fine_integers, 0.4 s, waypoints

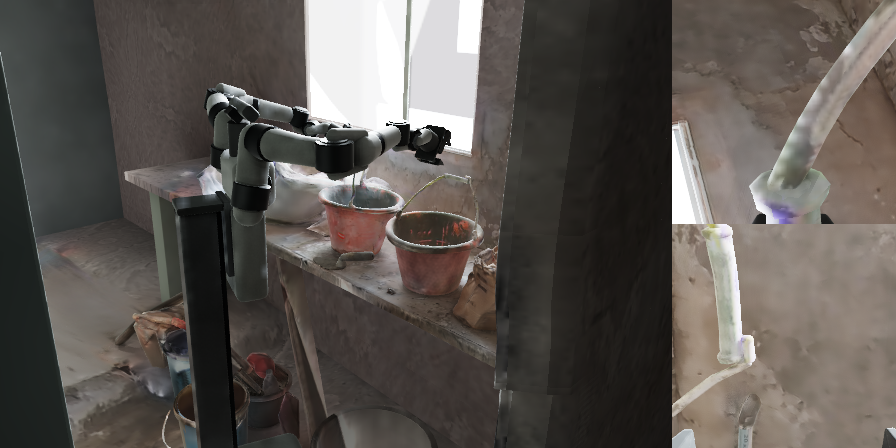R 566 -110 425, 77 37 -51, 47 20 86, 57. L 468 248 375, 72 -54 -44, -38 23 -90, 15. Camera -366 -1569 827, 35 87 -34, 93 -38 0
56641,-10958,42495,12781,19795,11435,5740,46788,24767,37466,-10912,20709,-13173,1479

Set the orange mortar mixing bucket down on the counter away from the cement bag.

56122,-10769,40912,12932,20069,10995,5851,46999,24767,38057,-10817,20655,-13205,0
